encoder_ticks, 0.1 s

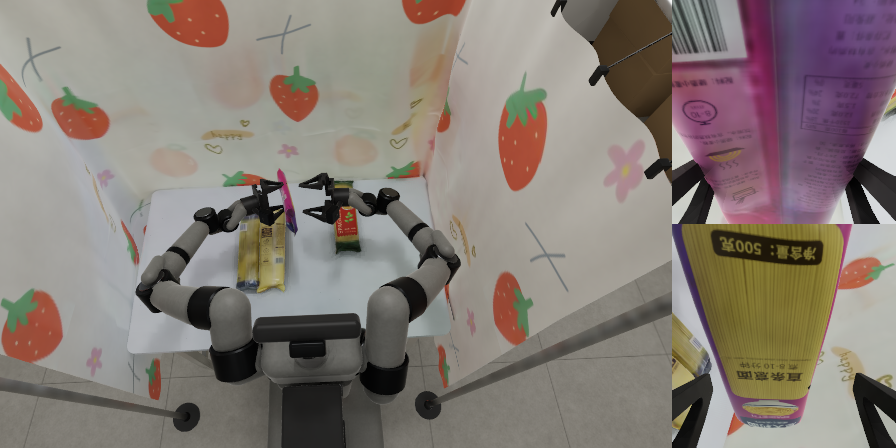R joints -46 34 -52 -74 -12 -59 -14, 477 31 262, 5 99 -9, 42 6 90, 90. L joints -40 49 -49 -81 -14 -48 -6, 515 96 223, 40 -90 -17, -45 -3 -89, 77. Camera -169 -46 1279, 48 -1 -88, -3 -100 0
1529,2436,1454,1203,1914,1376,1891,90,1597,2601,1493,1126,1888,1501,1984,77

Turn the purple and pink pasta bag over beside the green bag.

1527,2435,1449,1201,1920,1379,1889,90,1594,2600,1497,1124,1892,1503,1983,60
